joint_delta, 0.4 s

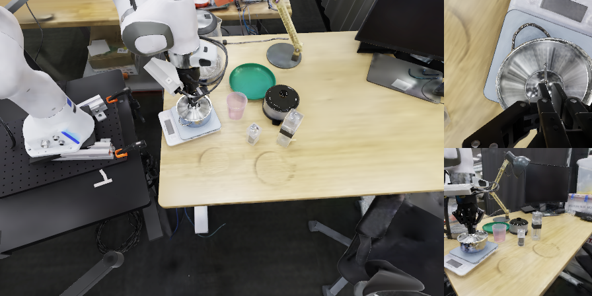R joints 1 2 -11 -152 -8 154 -25, 413 -91 107, -2 -8 -100, -34 94 -7, 12. Camera 332 -597 760, 15 42 -89, 94 -34 0

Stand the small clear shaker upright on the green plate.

R491453497526506430475499
